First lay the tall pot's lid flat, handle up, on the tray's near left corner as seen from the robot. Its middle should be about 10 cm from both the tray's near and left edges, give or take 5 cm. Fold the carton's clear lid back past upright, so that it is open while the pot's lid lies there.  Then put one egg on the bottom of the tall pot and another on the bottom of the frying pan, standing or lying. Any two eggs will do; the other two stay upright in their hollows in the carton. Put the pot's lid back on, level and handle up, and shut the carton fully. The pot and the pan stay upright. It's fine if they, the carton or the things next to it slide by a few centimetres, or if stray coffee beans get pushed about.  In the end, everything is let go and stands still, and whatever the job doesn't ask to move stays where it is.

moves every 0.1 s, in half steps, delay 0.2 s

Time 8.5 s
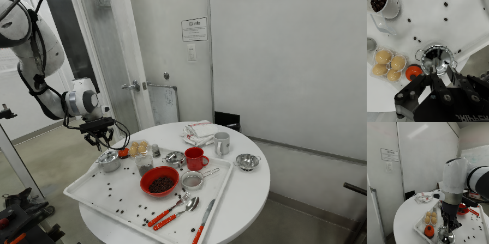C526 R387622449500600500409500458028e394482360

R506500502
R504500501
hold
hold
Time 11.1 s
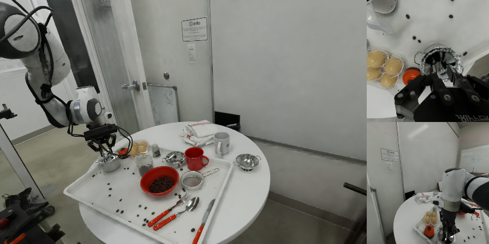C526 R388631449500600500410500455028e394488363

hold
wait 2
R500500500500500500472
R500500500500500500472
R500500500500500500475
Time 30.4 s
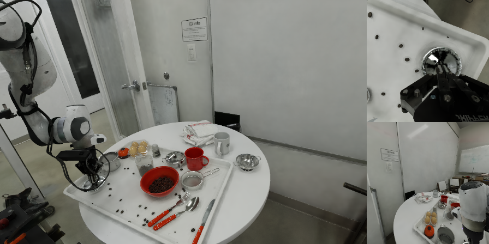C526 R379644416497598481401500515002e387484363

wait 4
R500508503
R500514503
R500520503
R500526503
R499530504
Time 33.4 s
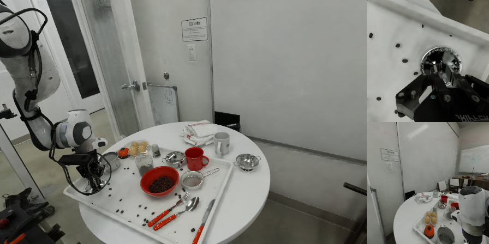C526 R379649416497598481401500515027e387488365

R501494498
R500494497
R500494497
R500494497
R500494497
R500494497
R501474498
R501454498
R505424503507512505540
R508400506511524505540
R511386505516536512540
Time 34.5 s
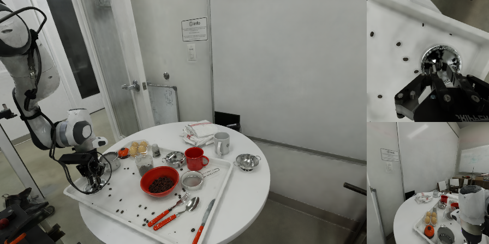C526 R380646418498598483401500515029e387485364

R511380508521542515540
R516386512524546515538
R521396515524548515529
R522414521524548515520
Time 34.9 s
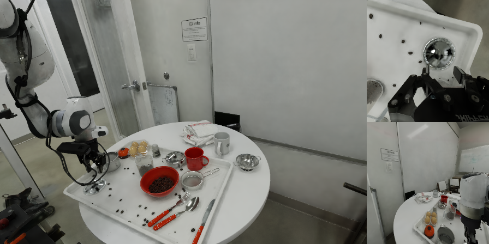C526 R383631423491599494406494532065e390476357

R523430526524548515511
R529448532526548516500
R531460539526548516500
R536470545526548516500
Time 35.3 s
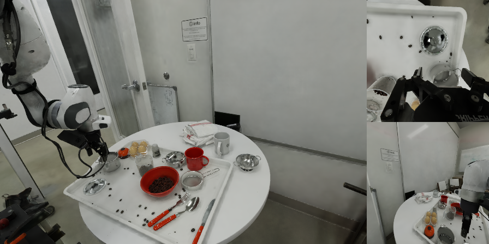C526 R389621429486599510416483552085e395470350

R540476551524548515500
R541482556526548516500
R542490562526548516500
R543494564526548516500
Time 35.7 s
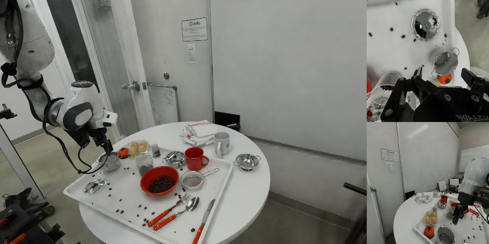C526 R396616436485595526431471567085e400470348

R546496570526550518500
R547496575526550518500
R549494579526550518500
R549498579527550517500
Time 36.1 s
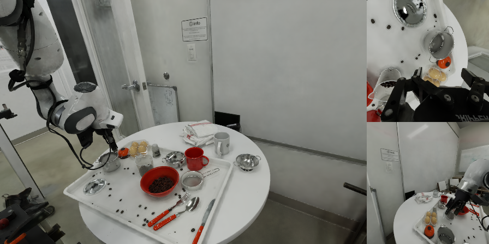C526 R403613444488590542450458576085e407474348

R548500578527550517500
R544508573527548517500
R543516567527548517500
R540534558523542516500
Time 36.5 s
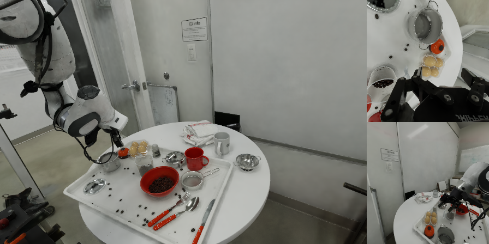C526 R410612454495583555471446579085e413481349

R534544549518534513500
R530550541514526512500
R526544536510522510500
R521532529509516509500
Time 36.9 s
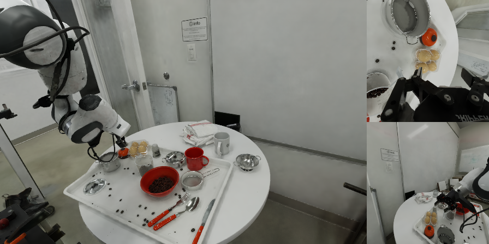C526 R414616460501577563486437577085e418491352

R517524524508514506500
R515520520507512505500
R512520518507512505500
R510522517507510505500
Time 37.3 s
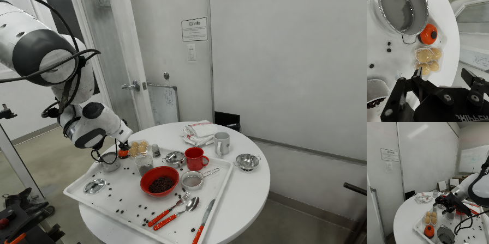C526 R416620462503575566492435575085e420497354

R510524517507510505500
R511524515507510505500
R510518514505508503500e504528508
R508512513505506503500e504520505
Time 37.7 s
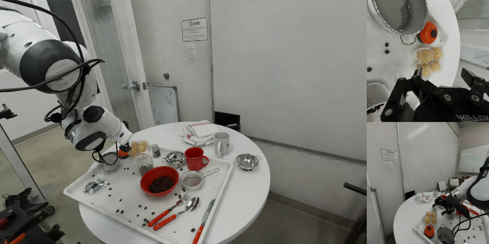C526 R417623463504574567495433574085e420501355

R507506510503504502500
R510506507
R510506507
R510506507
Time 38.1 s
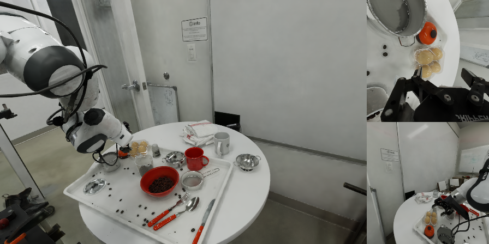C526 R417623464504573568497432573085e421503355

R508506506
R505506503
R500504503
hold
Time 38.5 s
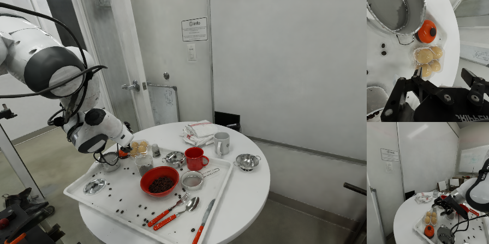C526 R418624465505573568498432573085e421503355

hold
hold
hold
hold
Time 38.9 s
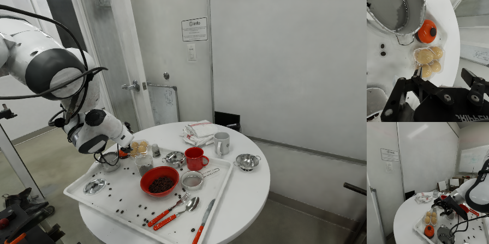C526 R418624465505573568498432573085e421504356

hold
R503514500
R504528501500502500500
R503546502
R501558506
R500562507
R500558510
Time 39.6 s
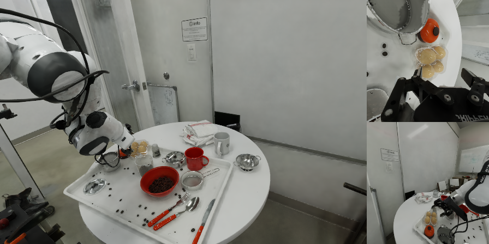C526 R418628464505573568498432574085e421508357

R500542510
R502532511
R502524511
R502516511
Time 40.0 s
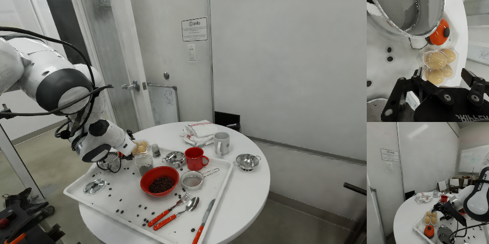C526 R418636465505573568499432574085e421514358

R501512508
R503508507
R503506507e491502506
R501502508e490500507
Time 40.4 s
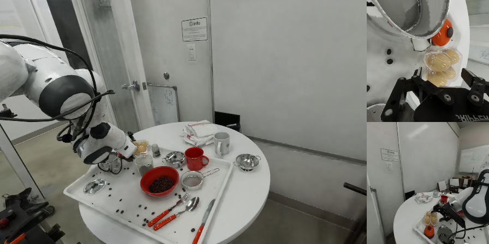C526 R418638466505573568499432573085e421517359

R500502510
R497498510
R498496513
R499496512
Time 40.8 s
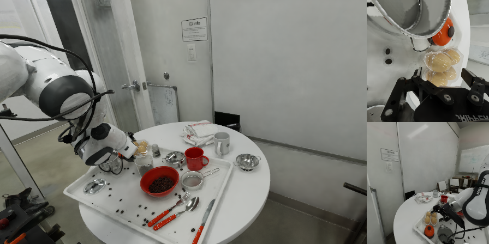C526 R418638467506573568498432573085e420517359

R502498511
R500500510
R500502510
R499502509
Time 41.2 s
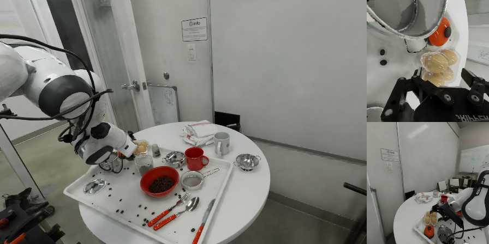C526 R418637468506572569498431572085e419517360

R498504506
R498506503
R499506502
R500508500
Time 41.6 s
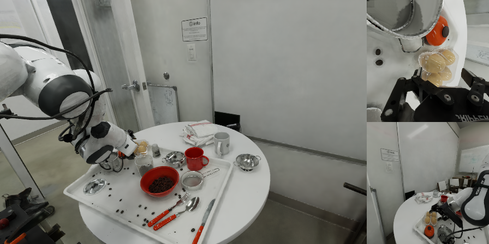C526 R418637469507572569498431572085e418517360

R500506500
hold
hold
hold
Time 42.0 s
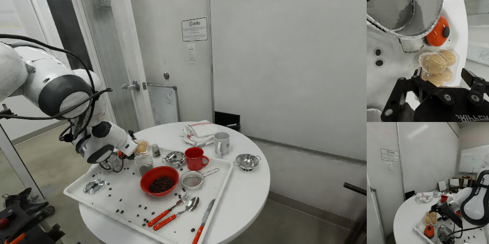C526 R418638469506573568498431573085e418517360

hold
hold
hold
hold
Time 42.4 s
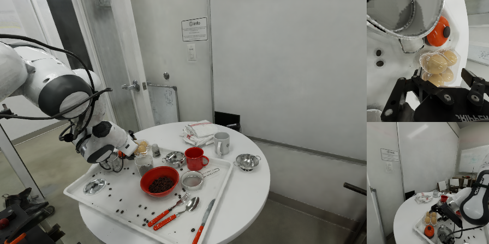C526 R418638469506573568499432573085e418517360

hold
R500494500
R500492500
R500488500
R500482500
R500476500
R497470500
R497464500
R494462501
R493454503
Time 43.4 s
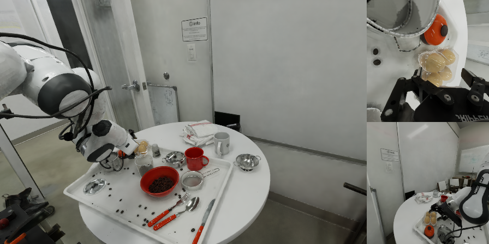C526 R419636470506573569499431573085e418516361

R491446506
R490442515
R488440524
R489438536
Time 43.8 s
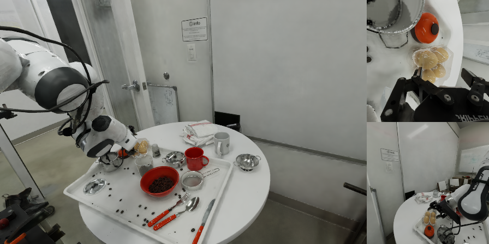C526 R419631473507572569499431572085e416512361

R493440549496496502500
R496442554496496502493
R501446554496494502493
R503454551493494503485
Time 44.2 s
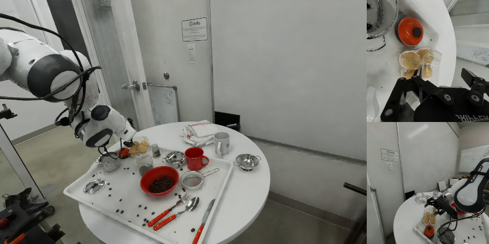C526 R417622480504573568500431573084e412507362

R505460548490496503490
R507470552483496503482
R505476555479498502490
R504486567474498502492
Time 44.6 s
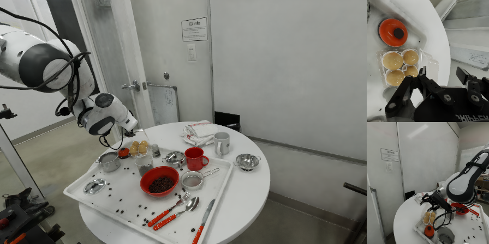C526 R417617489501576566499434576067e405503365

R503492576474498502500
R505506577474500502500
R508520575474502499500
R515538565475502497500
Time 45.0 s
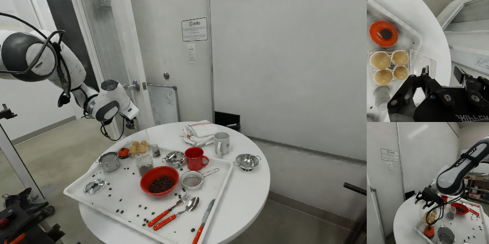C526 R415612498497584555498445584058e393504370

R520552558473502496500
R526544528477494491500
R532532503479488488500
R536514474479478485500
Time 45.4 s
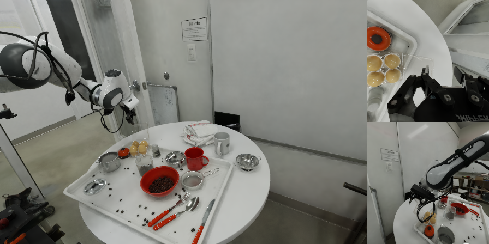C526 R413613506496590543497457590058e387511373

R538500453476472483500
R534496438474464482500
R532498424471462482500
R525510410472458485500
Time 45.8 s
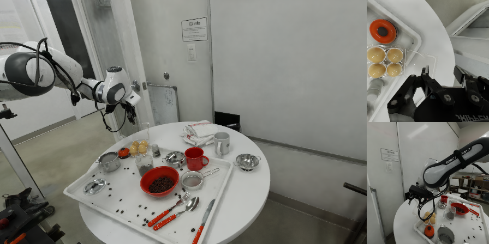C526 R414613504497594535484466592058e386514374

R520524396470458486500
R516540384471456489500
R512550379470454491500
R509554374471454492500
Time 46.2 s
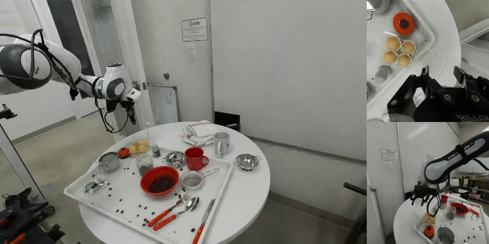C526 R415613496498597524463477590058e387510373

R504550380473456493500
R504536400479466495500
R502530411482470497500
R502524418484472498500
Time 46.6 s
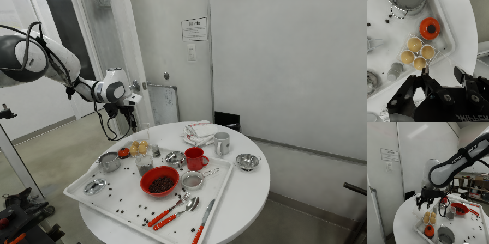C526 R415620484499599512445489583058e387506372

R504522422484474498500
R505522427486478500500
R506518436487480498500
R506516443488484499500
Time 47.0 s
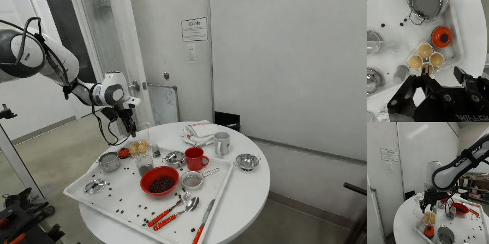C526 R414623477499600507436494577058e386503371

R507514446490484500500
R507514449490486500500
R507514449490486500500
R509512450491486499500
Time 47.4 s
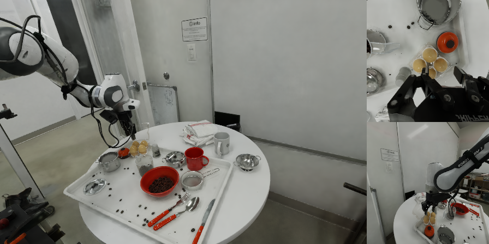C526 R413625474499600504432497573058e386502371

R510510455491488499500
R509508460493492500500
R510506465494494501500
R509504467494494501500
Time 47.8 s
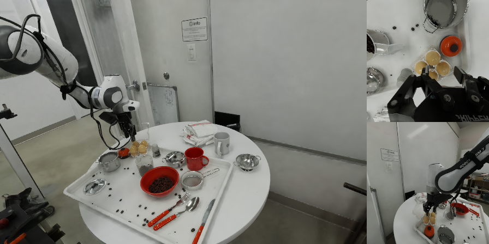C526 R413626472500600502429499571058e386501371

R509504467494494501500
R509504470494494501500
R510504473
R507502480
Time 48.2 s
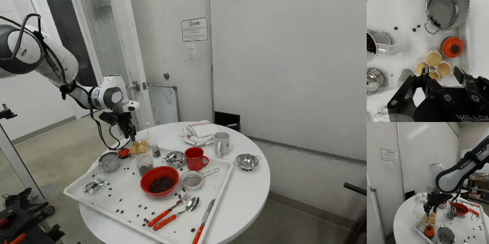C526 R413626470500600501428500570058e387500370

R503500490
hold
R496500502
R498500503
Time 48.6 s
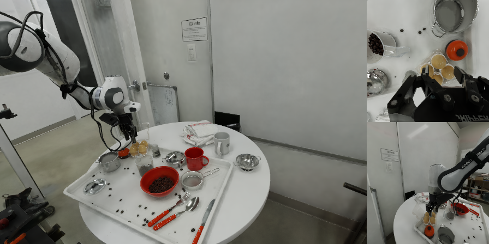C526 R415626467499600499427500569058e389499370

R499502504
R502502504
R502502504
R502502504
R502502504
R502502504
R502502504
R502502504
R502502504
R502502504
R503502502
R503502502
R502502504
R502502504
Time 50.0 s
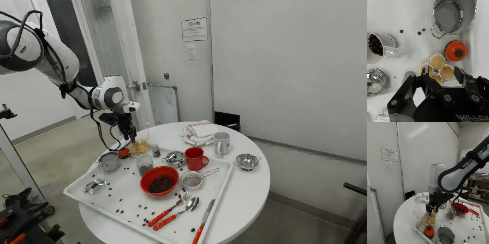C526 R414626467499600499427500569058e388499370

R500502503
R500502503
R500504503
R500504503
R500518503500504500500
R500534503500506500500
R500546503500506500500
R499552504
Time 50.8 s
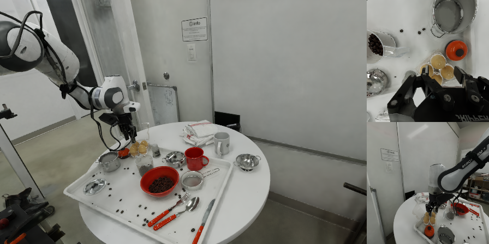C526 R414627467500600499428500570058e388500370

R500548507
R501540508
R501532508
R501526508
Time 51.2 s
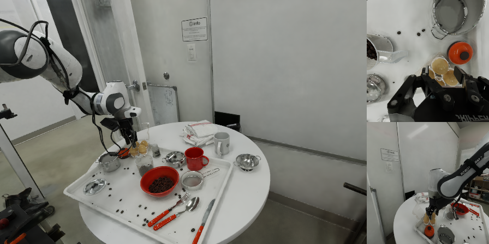C526 R414634466500600498429501571058e389504371

R501520508
R501520508
R501520508
R501520508
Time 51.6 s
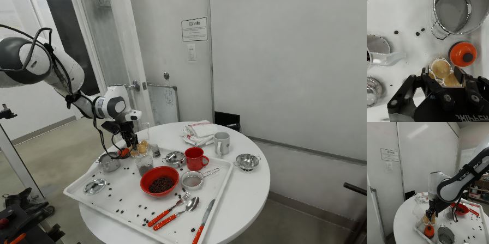C526 R414638467500600498429501571058e389507372

R501514508
R503510507
R503504507
R501502506
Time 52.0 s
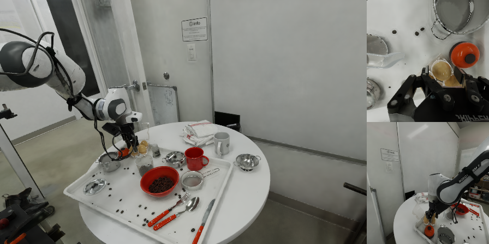C526 R414640467500600498429501571058e389509372

R501500506
R501500506
hold
hold
hold
